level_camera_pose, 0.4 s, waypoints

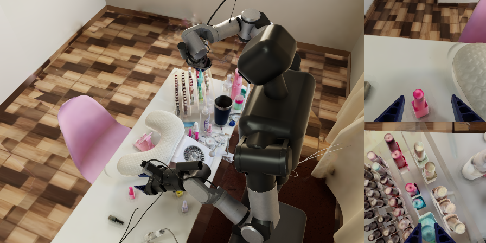R 92 970 1159, 17 85 50, 94 0 -33, 15. L -186 1081 589, -86 45 24, 26 0 96, 50. Camera 1217, 0 76 64, 100 0 0
R523742540517585550594500467015 L454770397414545524526500596050

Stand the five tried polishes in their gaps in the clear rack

R523744540518585550594500466008 L453779395413545519521500598050
